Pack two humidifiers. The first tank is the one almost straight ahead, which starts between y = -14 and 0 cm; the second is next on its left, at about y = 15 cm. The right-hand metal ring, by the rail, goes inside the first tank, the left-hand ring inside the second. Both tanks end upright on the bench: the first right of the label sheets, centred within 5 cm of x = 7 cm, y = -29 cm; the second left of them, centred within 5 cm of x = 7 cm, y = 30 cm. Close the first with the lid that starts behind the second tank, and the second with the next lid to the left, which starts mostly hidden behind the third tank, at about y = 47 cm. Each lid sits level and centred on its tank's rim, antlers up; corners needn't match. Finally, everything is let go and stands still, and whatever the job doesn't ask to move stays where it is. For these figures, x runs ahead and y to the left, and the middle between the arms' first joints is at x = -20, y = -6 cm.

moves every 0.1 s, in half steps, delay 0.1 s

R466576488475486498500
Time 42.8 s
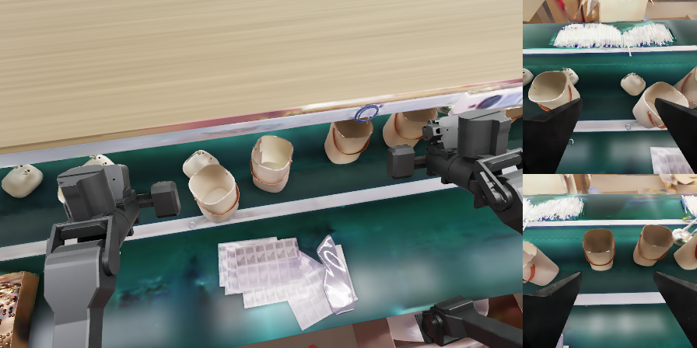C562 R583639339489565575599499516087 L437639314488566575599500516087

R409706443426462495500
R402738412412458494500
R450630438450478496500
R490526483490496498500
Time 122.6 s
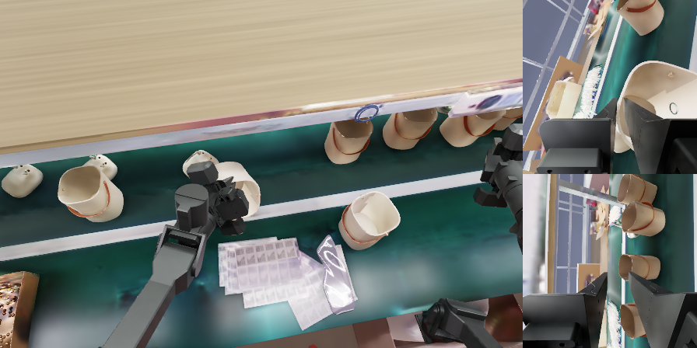C562 R624634338522534591509593463025 L480662330530542586542575449006

L360516457471440460494
L361516444475434457494
L366520431475432455494
L375520420478430454494
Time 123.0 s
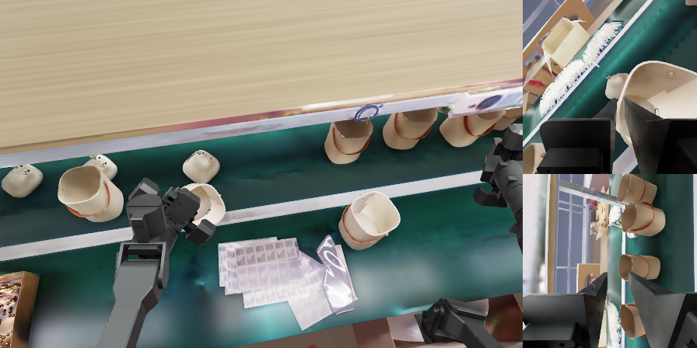C562 R624634338522534591509593463025 L452664321504553585579550465006

L388522410482430456494
L403522406485430457494
L418522405489434459494
L434522408492436462494
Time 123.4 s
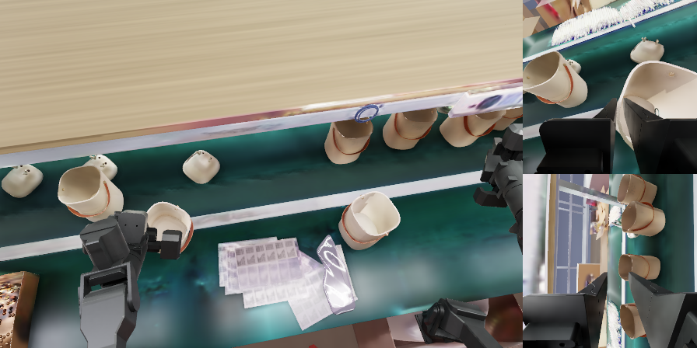C562 R624634338522534591509593463025 L430667303481565574598521506006

L449520414496442468494
L463518426496450472494
L471516438498460478494
L482512454499470482494
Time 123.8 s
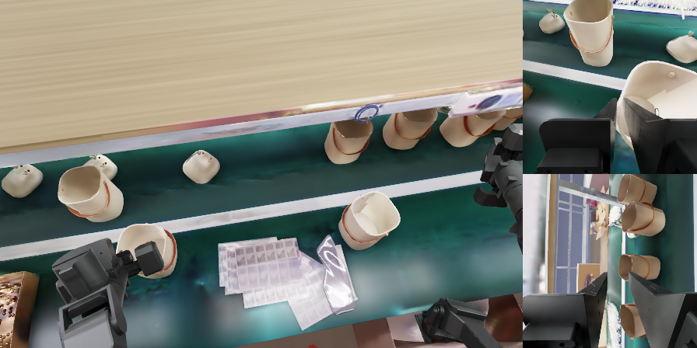C562 R624634338522534591509593463025 L421671286469572562590502543006

L490508472499482491494
L500504489500494496494
hold
hold
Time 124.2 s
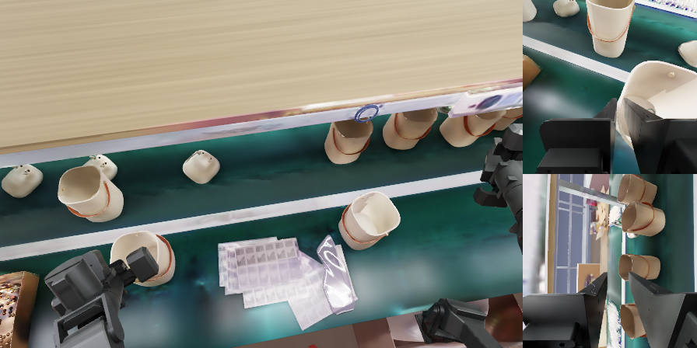C562 R624634338522534591509593463025 L419672282466574558585497553006

hold
hold
L500506500
L498508499
L500508500
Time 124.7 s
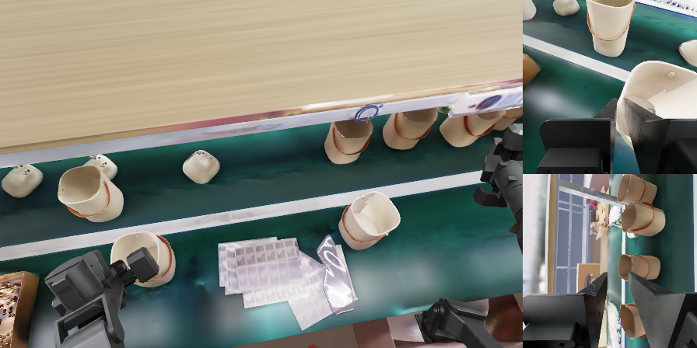C562 R624634338522534591509593463025 L419672281466574558585497553006

L500508500
L499508502
L500508500
L500508500
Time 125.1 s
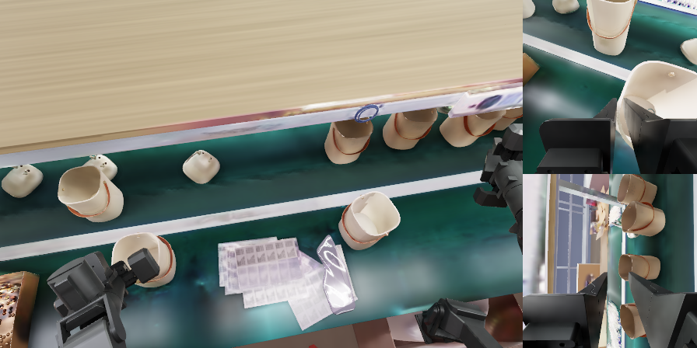C562 R624634338522534591509593463025 L419674281466574558585497553006

L500508500
L499504502
L500506500
L500508500
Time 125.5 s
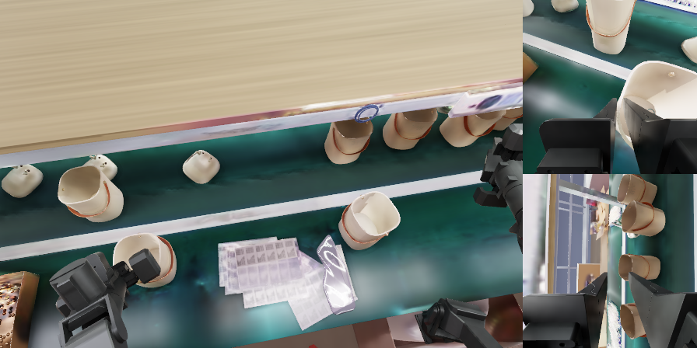C562 R624634338522534591509593463025 L419675282466574558585497553006

L500500500
L500500500
hold
hold
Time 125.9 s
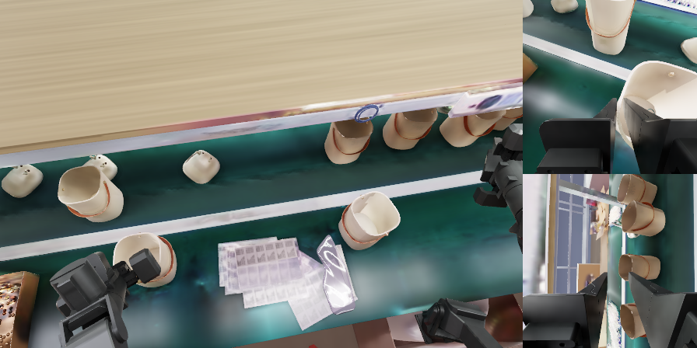C562 R624634338522534591509593463025 L419675282466574559585497553006

L500500500502500501534
L500500500502500501534
L500502500500500500528
L500502500498500499506
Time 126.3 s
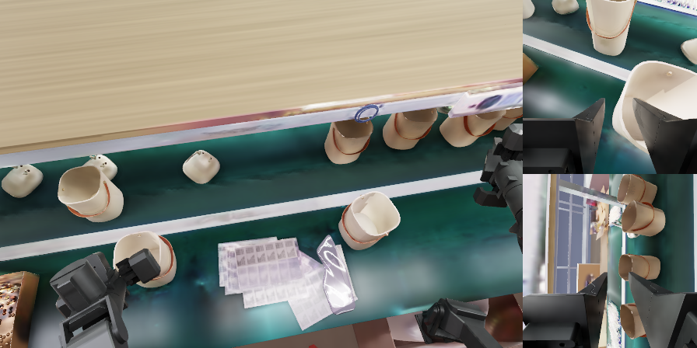C562 R624634338522534591509593463025 L419675282466573559585497553037

hold
hold
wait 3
L502482496
L503464493
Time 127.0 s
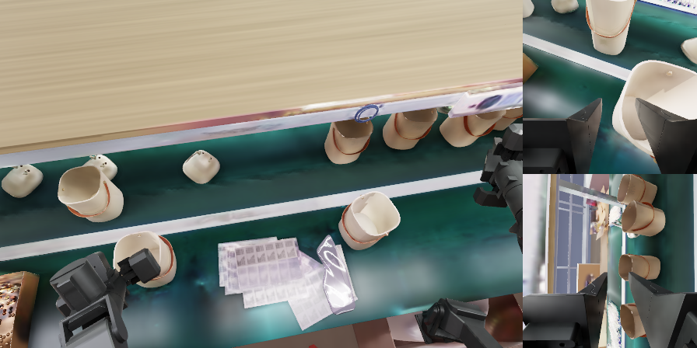C562 R624634338522534591509593463025 L419675282466574559585497553039

L509442484500500500540
L511430479502500501540
L508454486502500501532
L504484495500500500511
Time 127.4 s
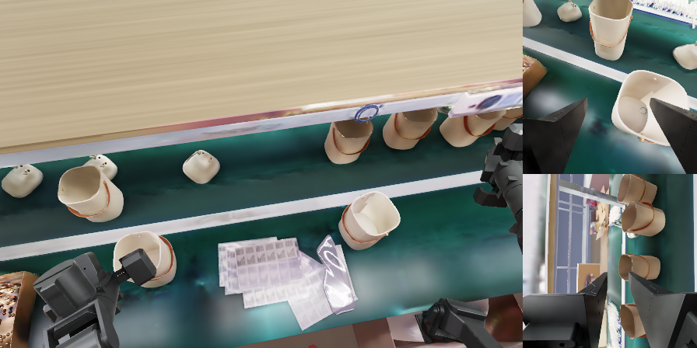C562 R624634338522534591509593463025 L420664279466573559585497553079

hold
hold
hold
hold
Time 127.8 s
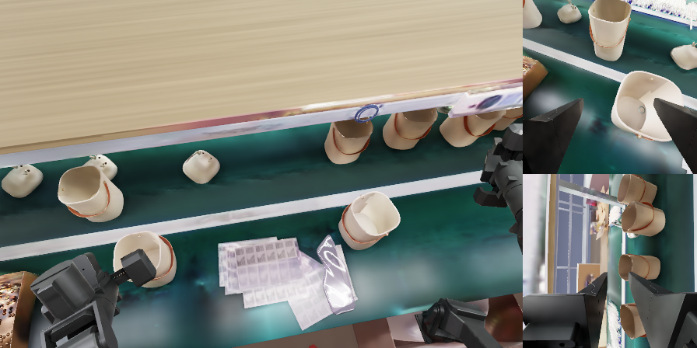C562 R624634338522534591509593463025 L421663279466574559585497553084

L497498507501502503500
L490492528500506504500
L483488556500510511500
L478484584500514515500
L479484608503518519500
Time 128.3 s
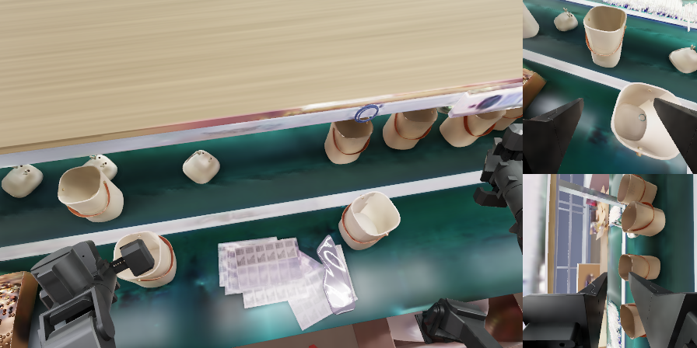C562 R624634338522534591509593463025 L419662286466572561587500548084

L482490627502522520500
L490500639503522523500
L497510642503522523500
L511518636504520521500
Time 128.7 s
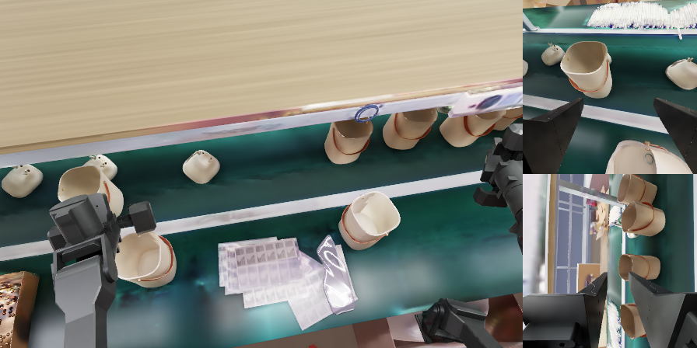C562 R624634338522534591509593463025 L416661312466566567593513535084

L518524624503518519500
L524528605505514515500
L519524579504512512500
L512516548501508507500
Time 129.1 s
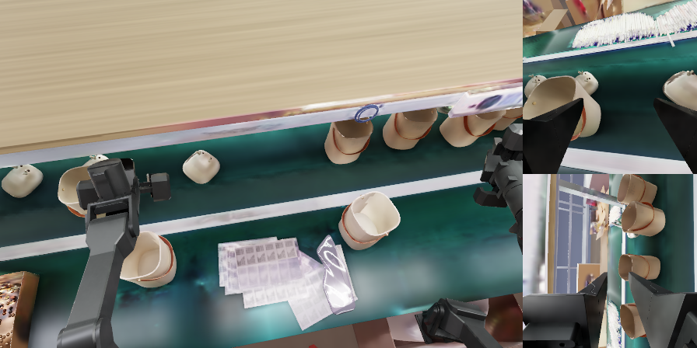C562 R624634338522534591509593463025 L419667335467560573594523524084

L505508519
hold
hold
hold
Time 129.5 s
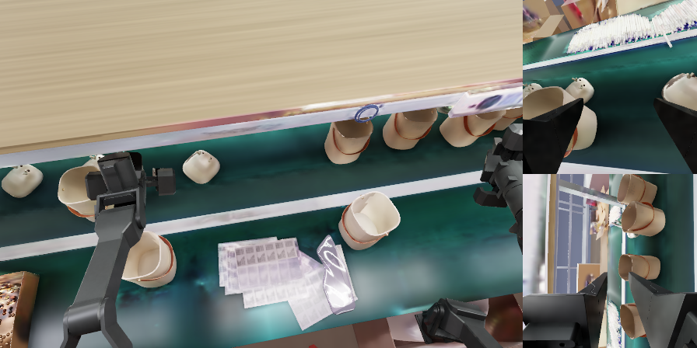C562 R624634338522534591509593463025 L420669339468560573594526521084

hold
L497498503
L488498512499498502500
L477496523497494503500
L466498536493494506500
L456498544492492508500
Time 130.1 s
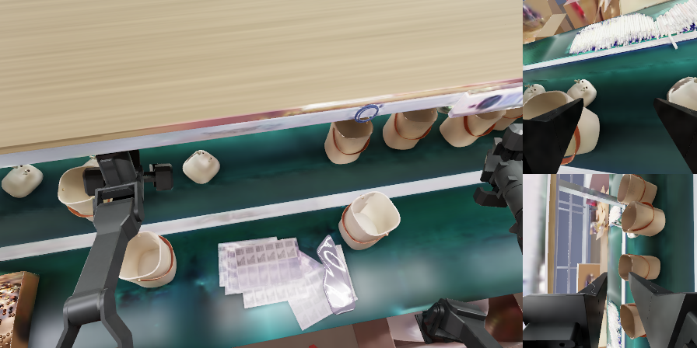C562 R624634338522534591509593463025 L417668343465560572594527523084

L446500551491492507500
L440506555488490508500
L431512558488490508500
L427516556487490510500
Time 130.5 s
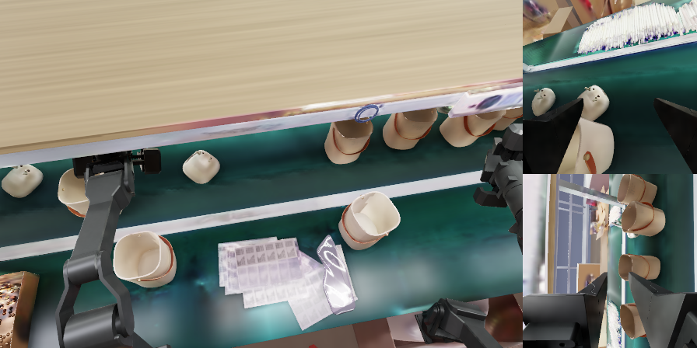C562 R624634338522534591509593463025 L406670353458563565590534526084

L424522553485490509500
L424530548485490509500
L425536540486490507500
L428540533486490507500
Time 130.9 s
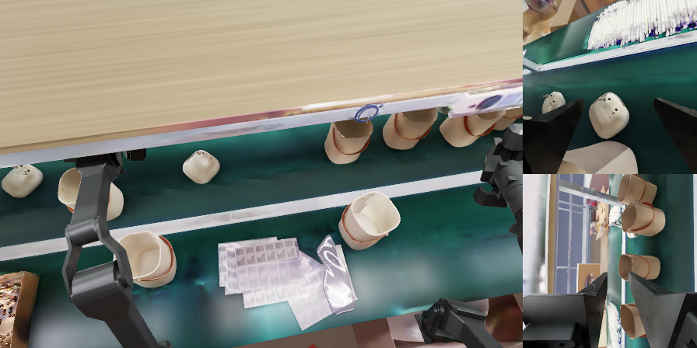C562 R624634338522534591509593463025 L389676364449567554586543528084

L433538526486490507500
L440538520487492505500
L449538513490494504500
L460532507491494505500
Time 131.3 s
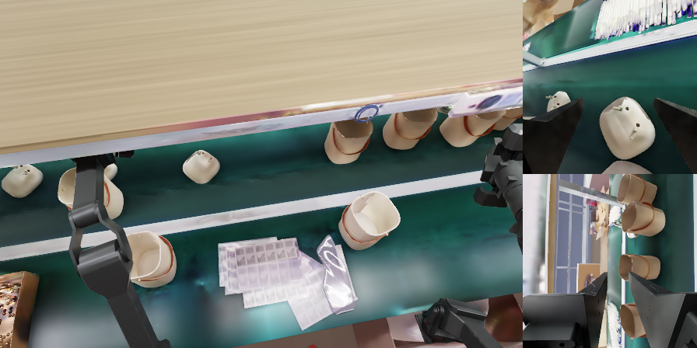C562 R624634338522534591509593463025 L378684368444569546583548529084

L470522505494496504500
L484514502
L493506501
hold
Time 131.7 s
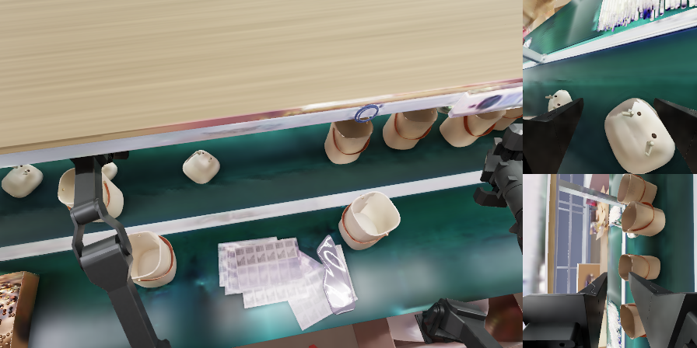C562 R624634338522534591509593463025 L372688368441569542581551529084

hold
hold
hold
L503502497498498499460
L506504496498496499460
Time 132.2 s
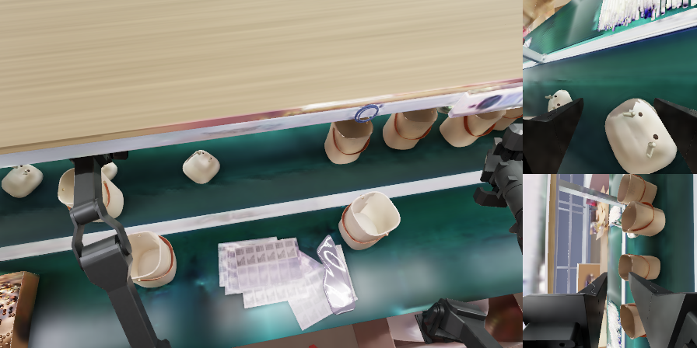C562 R624634338522534591509593463025 L372688368441569542581551529077

L506506496498496499461
L502508494499496497482
L502508494
L503508493497498497500
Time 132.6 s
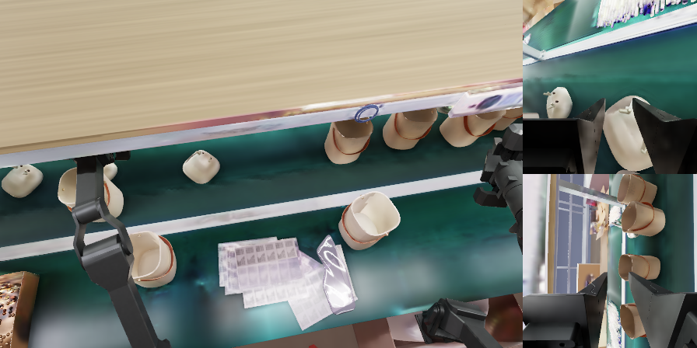C562 R624634338522534591509593463025 L373689368441570540581551530032

L502504496
L503500497500498500500
L504506495498496499500
L505510493
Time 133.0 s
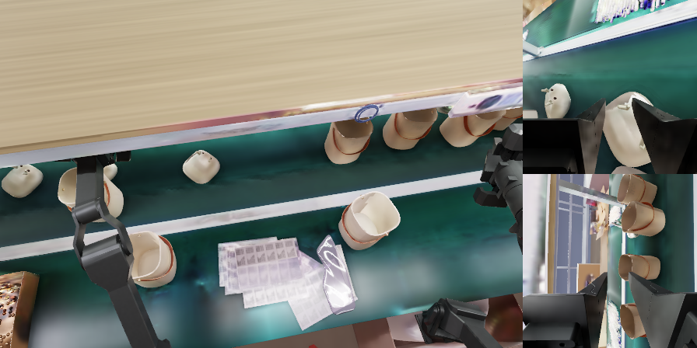C562 R624634338522534591509593463025 L374690367441571538581550531031

L504504495499496497500
L506506496
L504504495499496497500
L504506495
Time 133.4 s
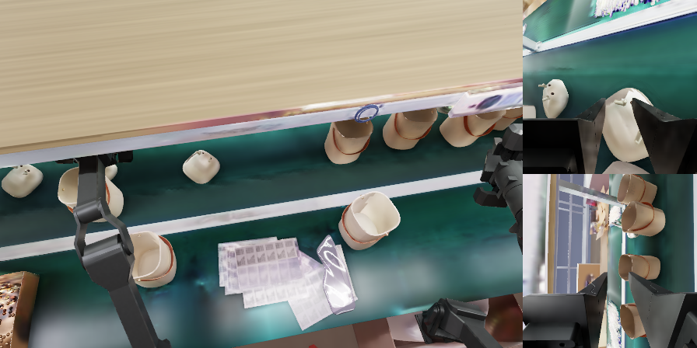C562 R624634338522534591509593463025 L375691365442573536581549532031

L498504499
L495506502
L494506504
L495508502
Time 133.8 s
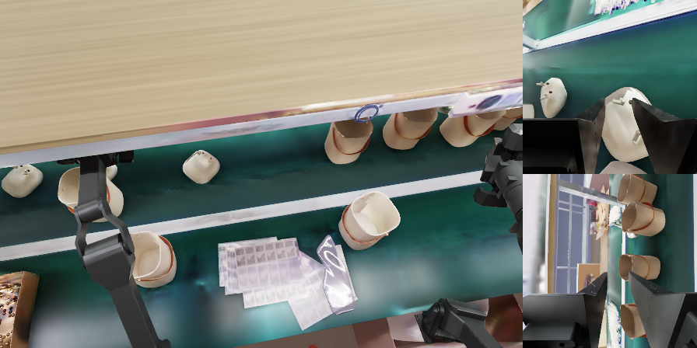C562 R624634338522534591509593463025 L375692366442573535581549533031

L493506501
L494506504
L494506504
L495506502
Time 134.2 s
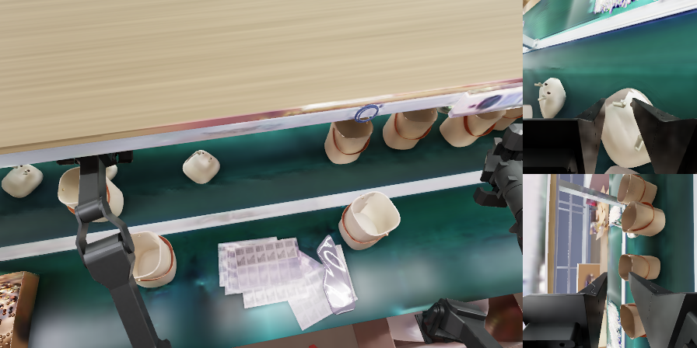C562 R624634338522534591509593463025 L374694366441573535581549533031

L497502501498500499469
L498502499498500499469
L498500499500500500483
L498500499500500500486
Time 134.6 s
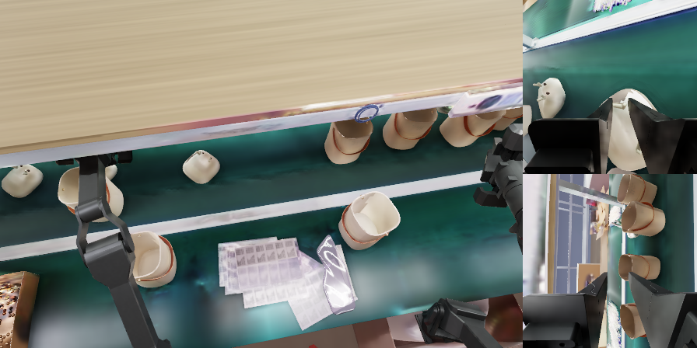C562 R624634338522534591509593463025 L373694366442573535581549533015

L498500499500500500486
L500500500500500500486
L499498502
L500492504502504501490
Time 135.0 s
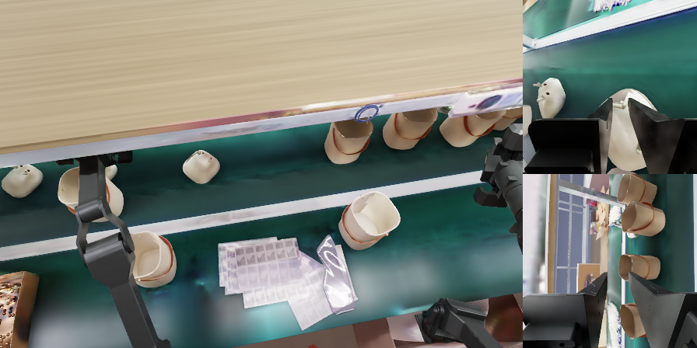C562 R624634338522534591509593463025 L373694366442573535581549532015

L500490504
L499492502501504503490
L498488504
L498490504501502503490
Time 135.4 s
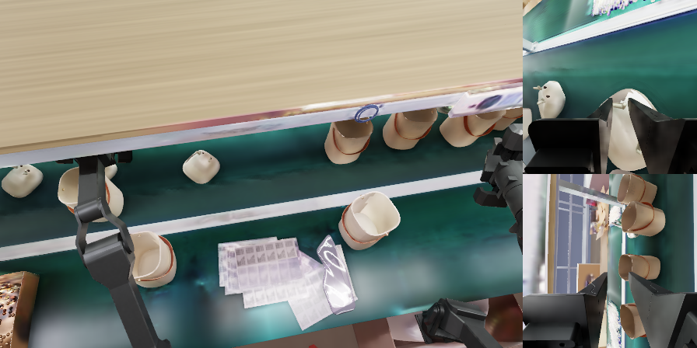C562 R624634338522534591509593463025 L373693367442573537582549531015

L500486504501504503490
L501490503
L501488503501504503490
L498486504
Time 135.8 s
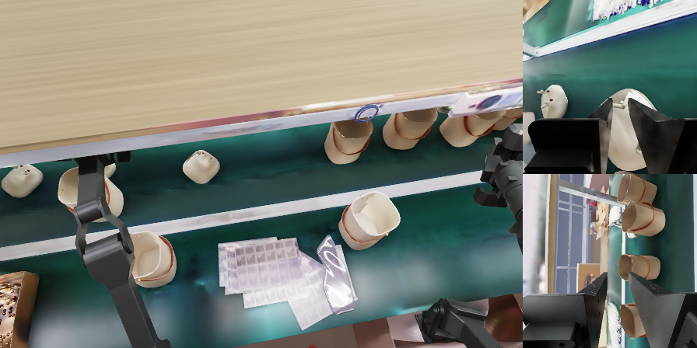C562 R624634338522534591509593463025 L373692368442572538582550529015

L498488504503504503490
L498488504
L501492503
L499492502
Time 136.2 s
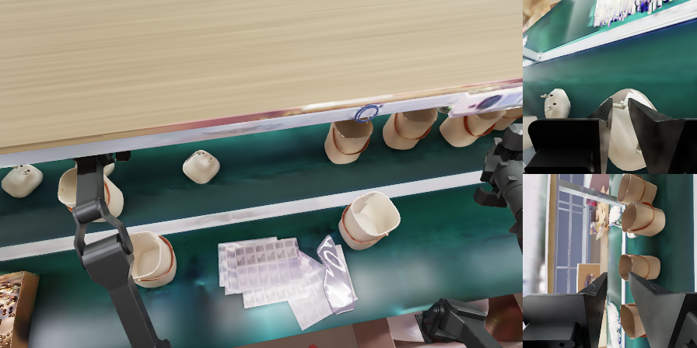C562 R624634338522534591509593463025 L373690368442571540581551527015

hold
hold
hold
hold
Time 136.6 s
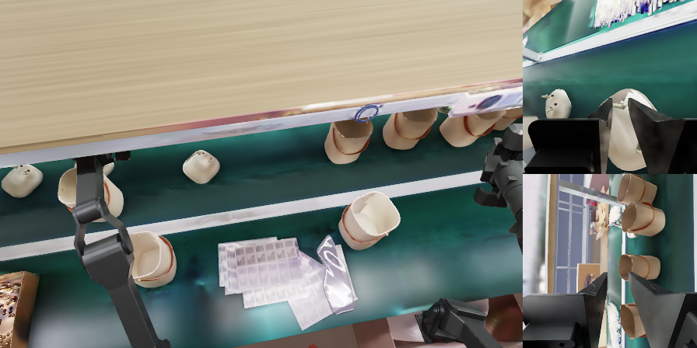C562 R624634338522534591509593463025 L373690368442571540581551527015

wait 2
L506498502502502501490
L516494504503506499490
L529488508504510500490
L549482512506514500490
L564480512509516499490
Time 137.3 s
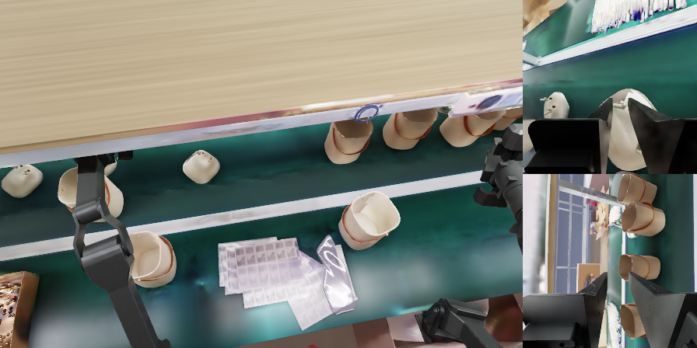C562 R624634338522534591509593463025 L377688370444570545583550525015

L575476507512520498490
L584472502513522499490
L594474498513526499490
L602474490513526499490
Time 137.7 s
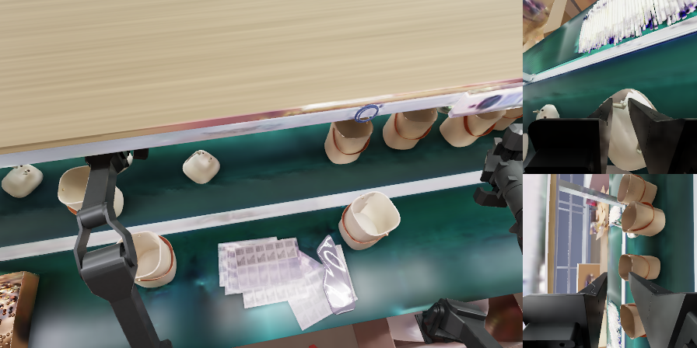C562 R624634338522534591509593463025 L392683371452566558586548517015

L604476480513526499490
L602480473513528499490
L599482465513528499490
L595484459513526499490
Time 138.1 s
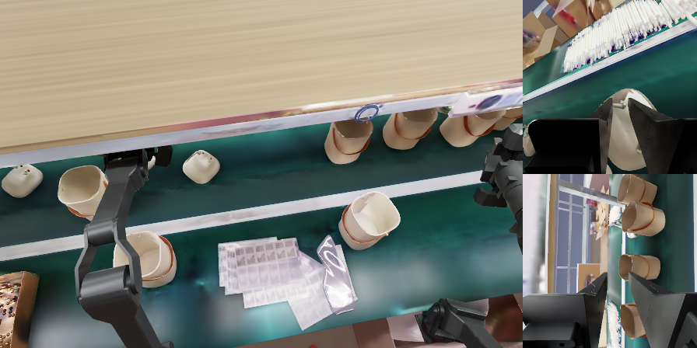C562 R624634338522534591509593463025 L413678367465560572589546505015

L588490454513524499490
L577494454513522501490
L566494456511520500490
L552496463509516499490
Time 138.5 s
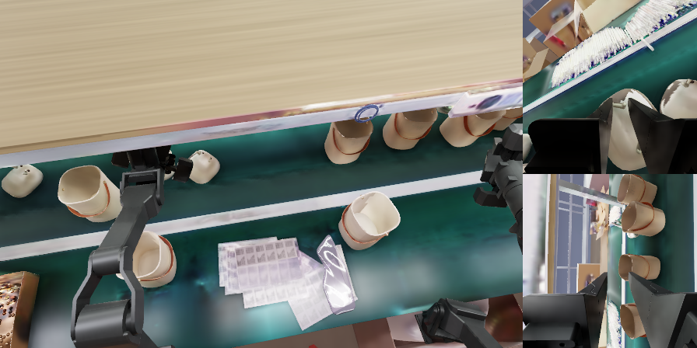C562 R624634338522534591509593463025 L430675359478553582589545495015

L538498470504512500490
L525500482502506501490
L508500492
hold
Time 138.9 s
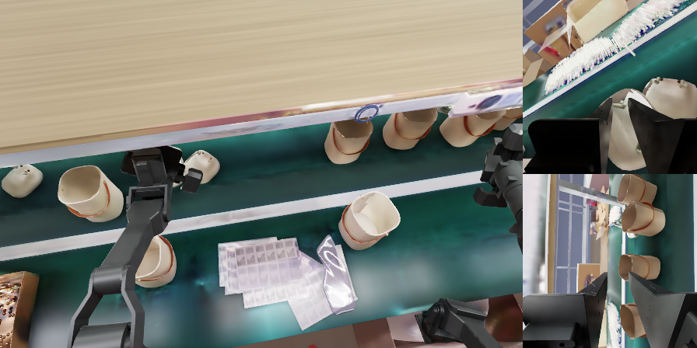C562 R624634338522534591509593463025 L437675354484551585589545490015

hold
hold
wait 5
L496492494
L488472471498500504490
